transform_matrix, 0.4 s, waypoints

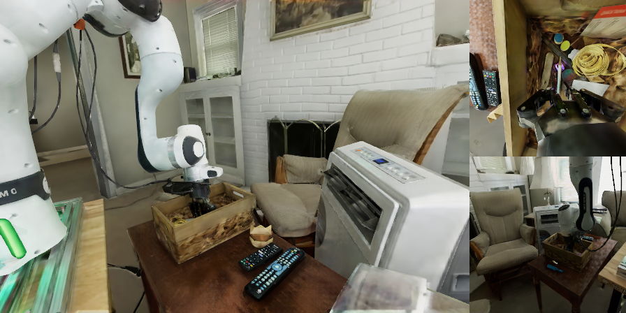R 404 113 31, -2 -19 -98, -23 96 -18, 22. Camera 177 -549 452, 46 85 -25, 87 -49 -7
matrix: -0.973 -0.230 -0.020 0.404 -0.222 0.957 -0.189 0.113 0.062 -0.179 -0.982 0.031; gripper: 0.022

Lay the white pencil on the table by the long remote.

matrix: -0.972 -0.236 -0.024 0.405 -0.227 0.956 -0.186 0.115 0.067 -0.175 -0.982 0.029; gripper: 0.000
